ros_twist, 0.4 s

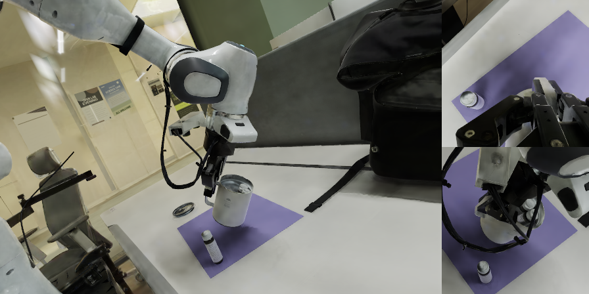R 444 -83 136, -34 47 -81, 80 61 2, 14. Camera 174 -697 364, 48 85 -20, 76 -52 -38

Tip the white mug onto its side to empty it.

twist: {linear: {x: 0.027, y: -0.036, z: 0.038}, angular: {x: 0.48, y: 0.26, z: -0.48}}
gripper: {position: 0.000}
